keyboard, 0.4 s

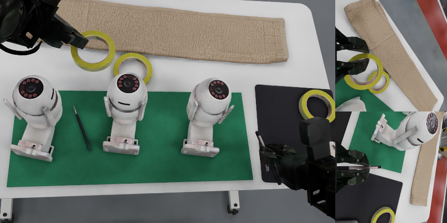R 358 775 209, -15 83 54, 96 -1 29, 8. L -115 739 466, 32 86 39, 78 -1 -63, 16. Camera 851, 13 93 35, 99 -14 0

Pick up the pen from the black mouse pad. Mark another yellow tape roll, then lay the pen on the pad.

R> a43 r14 s16 k1 q3 l1 x8 L> d25 r39 e2 x16
